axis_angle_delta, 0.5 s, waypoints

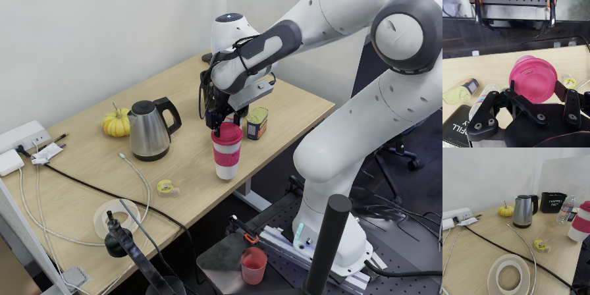R 337 44 204, 1 1 -100, -2 100 1, 75. Camera -345 619 915, 58 -47 -66, -64 -77 -1

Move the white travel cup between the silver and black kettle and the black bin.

position: -0.2 -0.2 1.0; rotation: -0.60 0.73 -0.33 0.7; gripper: 3.4
